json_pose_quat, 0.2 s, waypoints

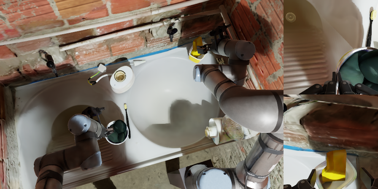R 631 -514 139, 62 12 -78, 20 -98 1, 84. L 328 100 93, -2 -15 -99, -4 -99 15, 5. Camera 118 -20 1201, 30 -9 -95, -28 -96 0
{"right": {"position": [0.631, -0.514, 0.139], "rotation": [0.029, -0.938, -0.096, -0.331], "gripper": 0.084}, "left": {"position": [0.328, 0.100, 0.093], "rotation": [0.077, 0.997, -0.023, -0.008], "gripper": 0.005}}

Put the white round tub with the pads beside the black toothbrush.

{"left": {"position": [0.318, 0.095, 0.098], "rotation": [0.077, 0.997, -0.028, -0.008], "gripper": 0.000}}
